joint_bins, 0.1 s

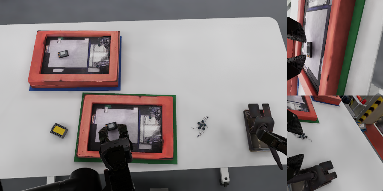R joints 33 -34 -47 -127 -98 67 -16, 343 -354 161, 66 34 -67, -8 -85 -51, 45. L joints -28 34 -79 -113 -110 4 -87, 397 83 40, 72 19 -66, -26 97 0, 29. Camera 161 -5 859, 39 -2 -92, -1 -100 2

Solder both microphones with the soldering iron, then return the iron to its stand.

127 128 129 138 138 127 137 115 128 128 128 128 128 128 128 82
